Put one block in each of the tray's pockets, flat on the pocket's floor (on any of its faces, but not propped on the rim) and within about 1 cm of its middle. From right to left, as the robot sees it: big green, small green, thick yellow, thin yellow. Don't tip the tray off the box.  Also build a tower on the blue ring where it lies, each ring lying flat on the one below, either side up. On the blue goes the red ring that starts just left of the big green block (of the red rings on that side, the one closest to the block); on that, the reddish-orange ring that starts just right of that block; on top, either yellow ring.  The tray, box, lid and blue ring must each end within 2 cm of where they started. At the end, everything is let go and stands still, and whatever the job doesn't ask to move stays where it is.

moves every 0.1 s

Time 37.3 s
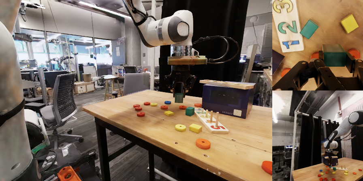C512 R550539399499600502403498523037e468425326

R542453487501526505490
R546459487501527505490
R548463488501527506490
R550466490501527506490
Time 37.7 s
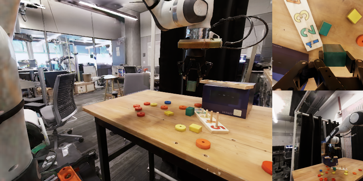C512 R562525393496600507411493546037e470425323

R552469492501527506490
R554471493500527506490
R555473493500527506490
R556473493500527506490
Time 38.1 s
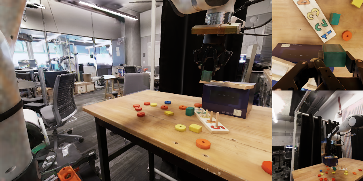C512 R576514389494599513427487567037e476428323

R555477493500526506490
R553481494500524505490
R544488497499519505490
R542497498499518505490
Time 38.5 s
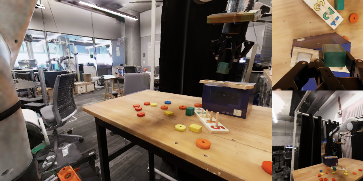C512 R589507385493598517443482580037e484433324

R539505498498517505490
R537509498498516504490
R531510499498513503490
R523513501498510503490
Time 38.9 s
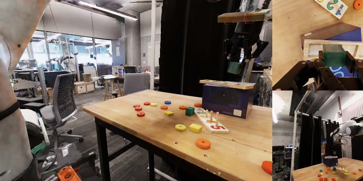C512 R599508383493598520455479587037e491440325

R516514502498508503490
R511515503497506503490
R508515502497505503490
R507514502497505502490
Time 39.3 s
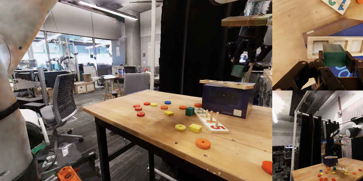C512 R602511382493598520459478589037e494443326

R506513502497505502490
R507513502498505502490
R507512502498504502490
R506510502498504501490
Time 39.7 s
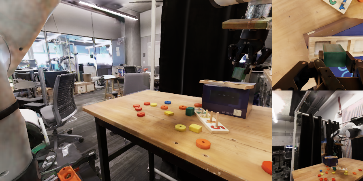C512 R603513382492598521462478590037e495444326

R505508502498503501490
R504506504498503501490
R504505504498502500490
R504505504498502500490
R504506504497502500490
R504506503497502500490
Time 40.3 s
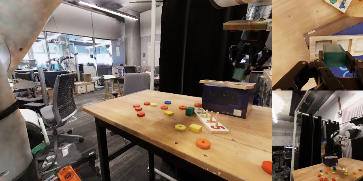C512 R604514382492598521463478590037e496445327

R502505502
R501503501
hold
R498498498
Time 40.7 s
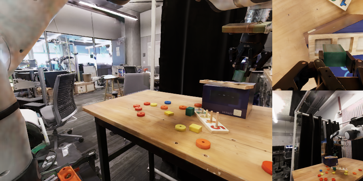C512 R605516383492598519464479591037e497447328

R498497497
R498498497
R498499497
R498500498
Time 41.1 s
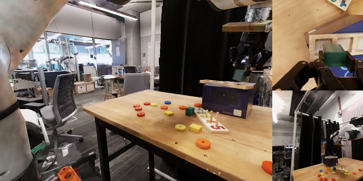C512 R605515383492598519464480591037e497447328

R498500498
R498500498
R498500499
R498500499
R498500500
R498500500
R499503500
R500506499
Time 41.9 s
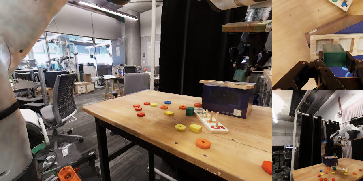C512 R604516383492598518464480591037e497447328

R500509499
R501510500
R502510500
R503510500
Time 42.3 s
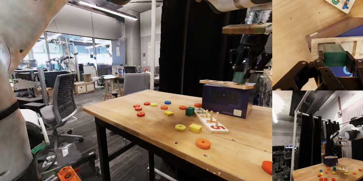C512 R603518382491598517464480591037e497447328

R505508500
R506507499
R507505498
R507505497
R508506496
R508506494
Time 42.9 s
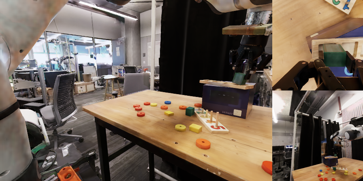C512 R603518381490598517465480591037e497447328

R509506494
R508507494
R508508495
R507509496500499498490
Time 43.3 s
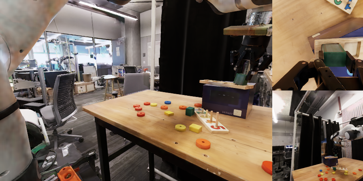C512 R604519380490598517465481592037e497447328

R507508498496498496490
R507507500493498494490
R506507503489498492490
R505508506485499491490
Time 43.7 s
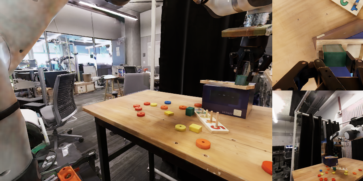C512 R604520379493599509463489592037e496447329

R506507506489500492490
R507505505493501494490
R509505502498501496490
R510505498500501497490
